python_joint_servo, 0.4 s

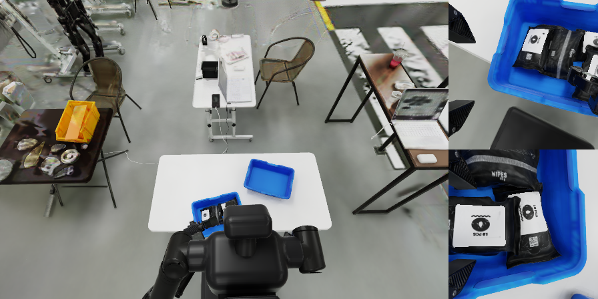R joints -9 -10 54 -86 -60 32 -59, 313 26 38, 43 2 -90, 11 -99 4, 90. L joints 30 23 -26 -137 -95 58 -86, 198 230 181, 19 8 -98, -90 -39 -21, 75. Camera -133 47 1540, 55 1 -84, -3 -100 -2
right.servo_j([-0.164, -0.176, 0.941, -1.503, -1.040, 0.565, -1.022])
right.gripper.move(0.090)
left.servo_j([0.527, 0.406, -0.457, -2.388, -1.655, 1.014, -1.508])
left.gripper.move(0.075)

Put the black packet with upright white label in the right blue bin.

right.servo_j([-0.196, -0.144, 0.959, -1.397, -1.014, 0.530, -0.974])
right.gripper.move(0.049)
left.gripper.move(0.076)
